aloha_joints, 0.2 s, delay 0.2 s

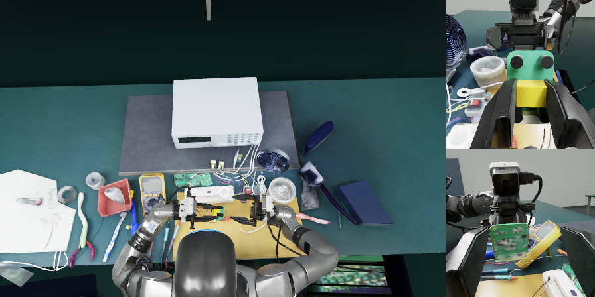R joints -35 -60 67 6 84 -49 64, 221 -66 220, 13 96 25, 99 -11 -7, 60. L joints -25 46 -21 -18 -40 14 -55, 211 -5 202, -3 -99 -10, -100 3 1, 24. Camera 22 -18 1067, 43 -2 -90, -4 -100 0
[-0.433, 0.803, -0.370, -0.305, -0.694, 0.238, -0.965, 0.29, -0.606, -1.053, 1.172, 0.110, 1.469, -0.859, 1.109, 0.74]

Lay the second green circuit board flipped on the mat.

[-0.632, 0.738, -0.640, -0.483, -0.549, 0.684, -0.692, 0.00, -0.547, -1.338, 1.189, -0.004, 1.498, -0.763, 0.958, 0.73]
